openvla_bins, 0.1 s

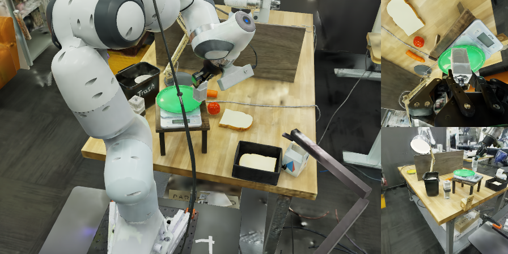R 37 -158 1280, -33 39 86, -76 43 -48, 38. Camera 1017, 0 -75 -66

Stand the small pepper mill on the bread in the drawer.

136 134 127 128 137 136 56
